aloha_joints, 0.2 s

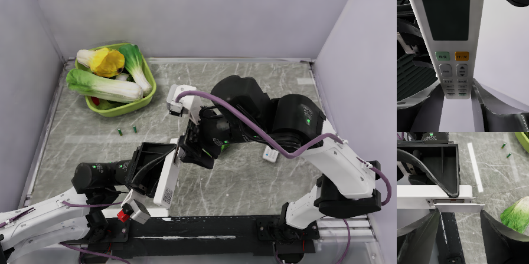R joints 70 87 125 -74 -5 -3, 97 18 425, 18 79 -58, 98 -22 1, 59. L joints -57 44 21 61 37 64, 86 46 401, -15 -86 49, -9 -49 -87, 35. Camera -186 11 961, 51 -3 -86, -2 -100 3
[-0.991, 0.771, 0.371, 1.070, 0.653, 1.112, 0.41, 1.221, 1.520, 2.180, -1.292, -0.091, -0.060, 0.69]

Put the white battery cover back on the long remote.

[-0.991, 0.771, 0.371, 1.070, 0.653, 1.112, 0.00, 1.251, 1.546, 2.216, -1.298, -0.060, -0.056, 0.64]
